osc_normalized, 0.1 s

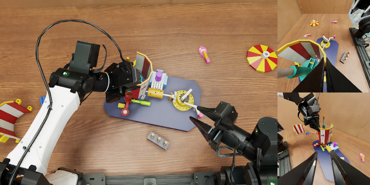R 183 -127 254, 62 72 -30, 76 -65 -1, 33. L 283 41 219, 10 -81 -57, -99 -10 -3, 4. Camera 30 36 886, 33 -1 -94, -2 -100 0

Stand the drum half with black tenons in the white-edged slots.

[0.000, 0.000, 0.000, 0.000, 0.000, 0.000, 0.26, 0.000, 0.000, 0.002, 0.000, -0.001, 0.006, 1.00]
